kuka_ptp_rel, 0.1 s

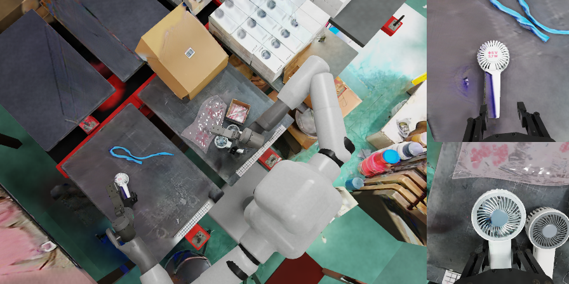R joints 87 41 -115 -127 139 15 -64, 301 -86 50, 25 11 -96, 36 -93 -1, 28. L joints -18 68 23 -93 -57 55 -15, 481 393 70, 50 -19 -85, -36 -93 0, 44. Camera 177 160 1357, 15 -15 -98, -74 -68 0

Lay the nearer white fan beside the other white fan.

R: GRIP(15.3)
L: PTP_REL {A1 -1.45, A2 0.05, A3 2.00, A4 1.74, A5 2.64, A6 -1.66, A7 -3.52}
L: GRIP(44.2)
